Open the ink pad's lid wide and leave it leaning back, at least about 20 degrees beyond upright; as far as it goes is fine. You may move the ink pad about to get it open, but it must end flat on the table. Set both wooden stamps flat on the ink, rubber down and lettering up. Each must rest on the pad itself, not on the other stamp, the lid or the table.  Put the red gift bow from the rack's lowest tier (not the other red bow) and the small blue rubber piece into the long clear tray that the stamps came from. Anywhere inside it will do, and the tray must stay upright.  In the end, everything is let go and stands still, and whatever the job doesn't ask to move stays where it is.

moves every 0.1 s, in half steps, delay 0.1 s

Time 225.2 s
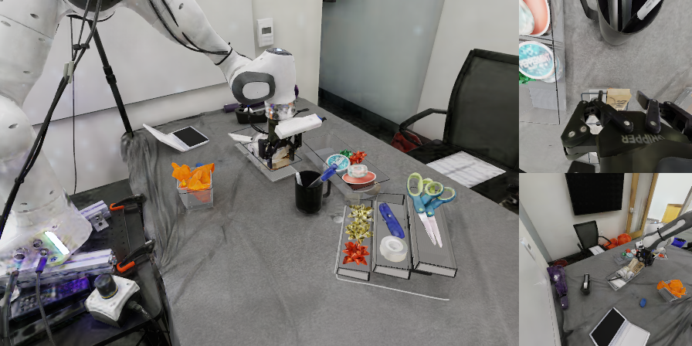C535 R510638453500600500411500454074e416506426

R504502501
R504502499
R504502499
R504502499
R504502499
R504502499
R504502499
R504502501
R504502501
R504502501
R504502501
R504502501500500498460
R504502501500500498460
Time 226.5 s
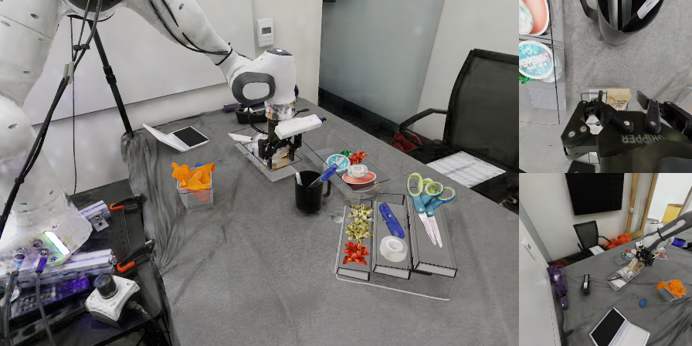C535 R510638453499600500411499454073e416506426

R504502501500500498460
R504502501500500498460
R504502501500500498460
R504502501500500498460
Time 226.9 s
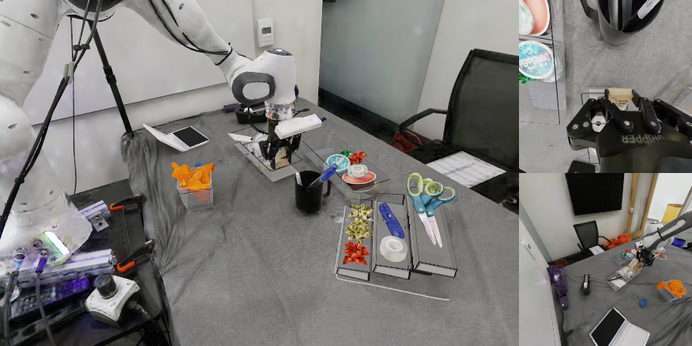C535 R510638453499600500411500454051e416506426

R504502501500500498460
hold
hold
hold
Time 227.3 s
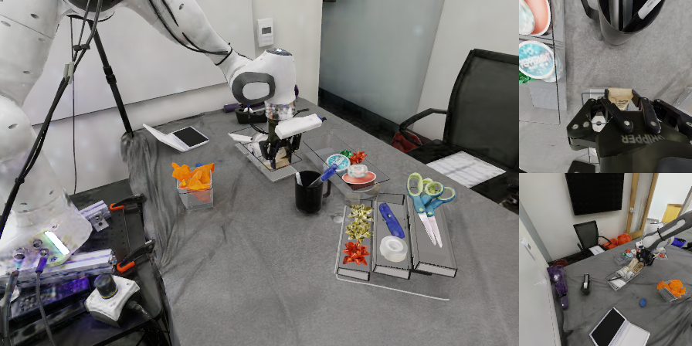C535 R510638454500600500411500454051e416506426

hold
R508490487
R515480476
R514446472511500506490
R512414472522500513490
R496384484535498521490
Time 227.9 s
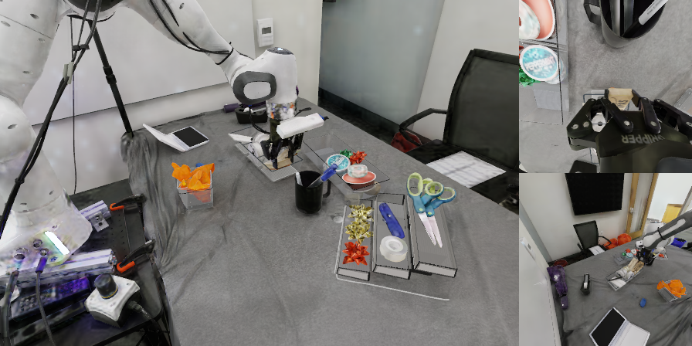C535 R512636452501600501411501455051e416505425

R477360507546496526490
R447382536542494524490
R422416558533492519490
R402452573525490517490
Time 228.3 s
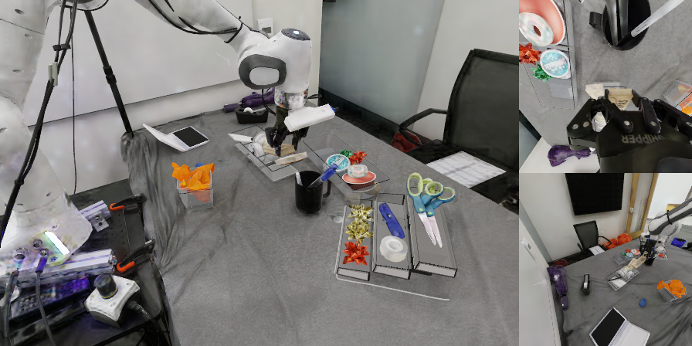C535 R513622451493598517410502456051e416500417

R388482577518490515490
R385494572516490514490
R390496565514490510490
R417490543511494506490
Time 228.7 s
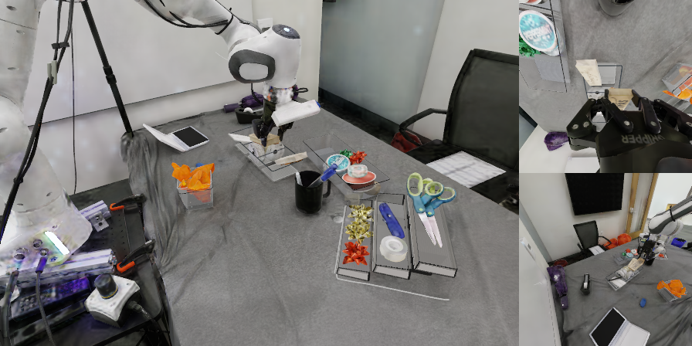C535 R502621463487596523412499453051e412497416

R421486542511494504490
R420486544511496504490
R413488553511496506490
R427486541511496504490
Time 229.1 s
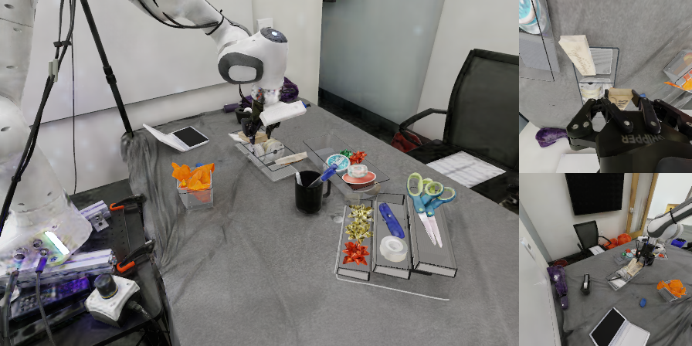C535 R492623470485596525413499451051e410495417

R426488543511496504490
R422490546511498504490
R413490553511498504490
R427488539509498505490
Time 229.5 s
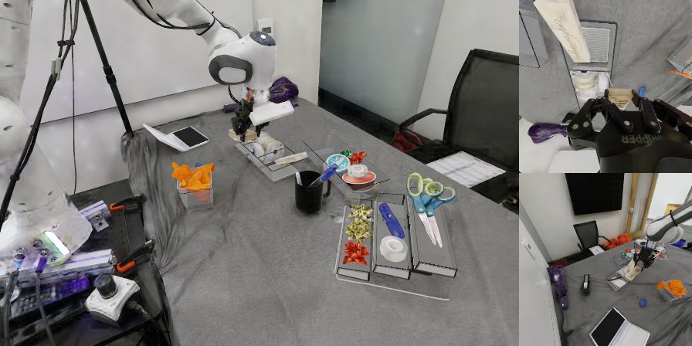C535 R484624478483595527414499449051e407494419

R425488541509498505490
R424488544509498505490
R415490551509498505490
R429486539509500505490
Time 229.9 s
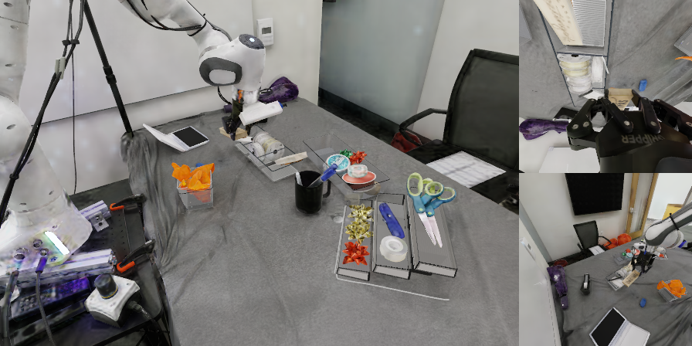C535 R475626486481594529415499447051e405493421

R425488541509500505490
R423488542509500505490
R416490549509498505490
R431486537507498505490
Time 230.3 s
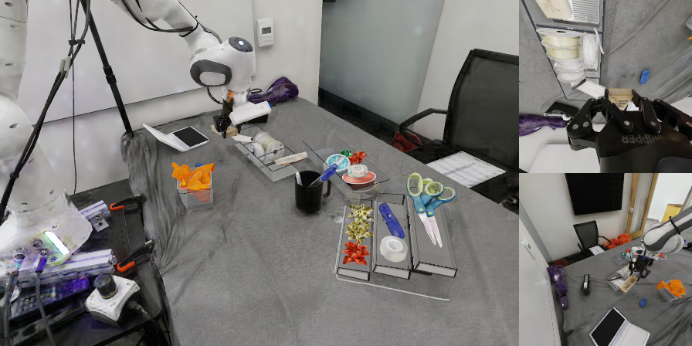C535 R466628494479593531416499446051e403493422

R429488539507500505490
R428488543507500505490
R420492550507500507490
R435490538507500505490
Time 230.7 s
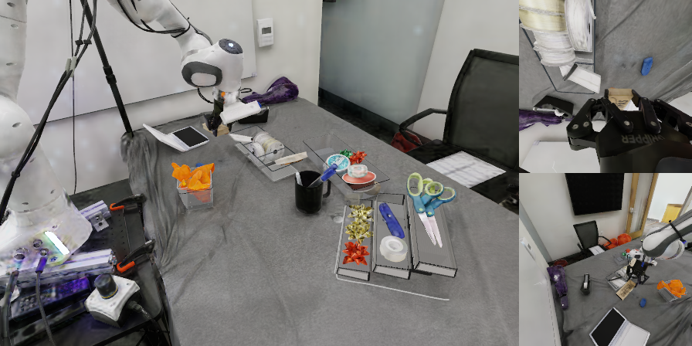C535 R457629501478592533417499445051e401493424

R433492540507500505490
R431496542507500505490
R422498550507500507490
R439498537505500505490
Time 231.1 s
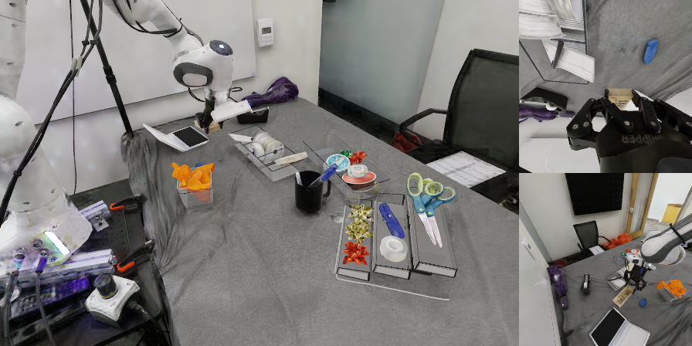C535 R448629509476591535417500444051e399493426

R437502542505500505490
R434504544505498505490
R427506553507498505490
R441502541505500505490
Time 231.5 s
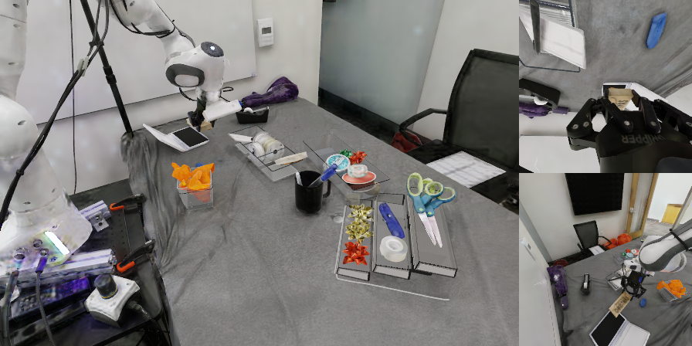C535 R439631516474590536418500443051e397494429

R440504545505500505490
R439504550507500505490
R432504561507498507490
R447502550507498505490
